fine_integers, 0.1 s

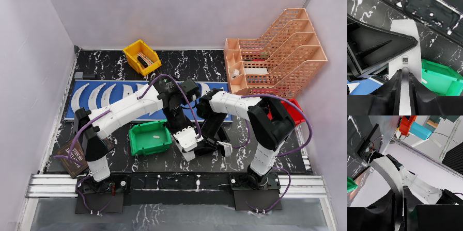R 80 -23 176, -79 53 -32, -46 -16 87, 5. L 116 -1 210, -41 -29 -86, -46 88 -8, 8. Camera -203 36 946, 49 -2 -87, -2 -100 1
8006,-2296,17589,14748,-17851,-15895,451,11583,-114,20968,6064,-25696,2735,825

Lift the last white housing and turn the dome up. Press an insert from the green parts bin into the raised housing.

8105,-2221,17137,14077,-18054,-15871,0,11703,167,20856,6045,-25745,2840,0
